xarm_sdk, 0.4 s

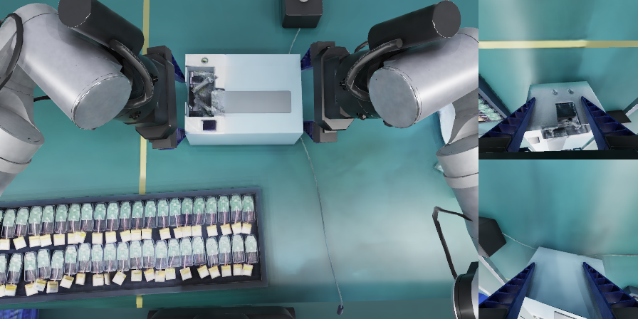R 490 -170 43, 24 26 -93, -97 -4 -26, 84. L 470 28 55, 13 -26 -96, 99 6 12, 82. Camera 279 -46 699, 16 -3 -99, -1 -100 3
right.set_servo_cartesian([490.4, -170.3, 42.9, -164.5, 14.1, -83.7])
right.set_gripper_position(694)
left.set_servo_cartesian([470.5, 27.7, 55.1, 173.0, 15.3, 91.4])
left.set_gripper_position(677)

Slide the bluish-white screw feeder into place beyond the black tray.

right.set_servo_cartesian([499.0, -138.5, 51.6, -161.5, 15.1, -74.2])
right.set_gripper_position(692)
left.set_servo_cartesian([456.7, 36.9, 57.3, 173.0, 15.1, 99.0])
left.set_gripper_position(680)
